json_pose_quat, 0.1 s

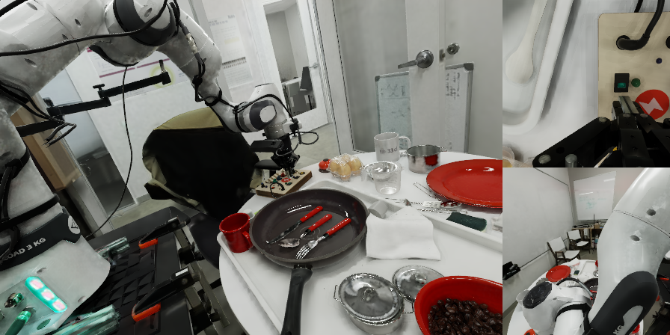R 638 289 63, 5 1 -100, -35 94 0, 0. Camera 241 -483 450, 30 89 -34, 87 -40 -28
{"arm": {"position": [0.638, 0.289, 0.063], "rotation": [0.024, -0.178, 0.984, 0.002], "gripper": 0.000}}

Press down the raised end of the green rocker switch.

{"arm": {"position": [0.634, 0.288, 0.057], "rotation": [0.025, -0.182, 0.983, 0.003]}}
